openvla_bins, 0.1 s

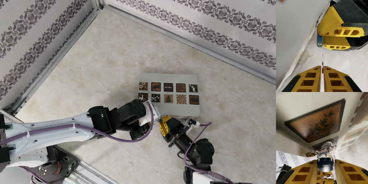R 98 114 691, -63 -67 40, -15 61 78, 23. L 40 128 676, 64 22 73, 36 76 -54, 1. Camera 752, 1 -34 -94

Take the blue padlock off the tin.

128 128 128 128 128 128 45 128 127 128 128 128 128 0
